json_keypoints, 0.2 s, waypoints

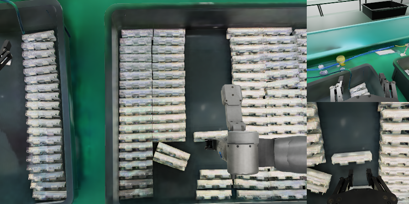R 267 -151 77, 17 -1 -98, -3 -100 0, 27. L 464 339 325, 92 -25 -29, -26 -97 1, 72. Camera 177 20 1046, 20 -1 -98, -4 -100 0
{"right": {"points": [246.4, -150.4, 195.3, 267.9, -127.7, 77.1, 266.4, -175.1, 77.2]}, "left": {"points": [353.0, 369.3, 359.3, 452.1, 294.7, 325.4, 475.8, 384.0, 324.1]}}

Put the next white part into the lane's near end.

{"right": {"points": [232.0, -124.2, 208.1, 254.3, -101.4, 90.0, 250.8, -148.5, 89.7]}}
